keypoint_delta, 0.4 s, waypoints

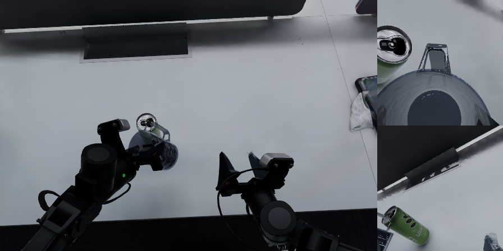R 100 656 207, -34 23 91, 82 55 16, 88. L -108 661 236, 43 58 69, 84 -54 -7, 75. Camera 864, -2 91 40, 100 2 0

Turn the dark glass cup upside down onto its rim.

R459487505496488495475514492 L490496504482489507561460503
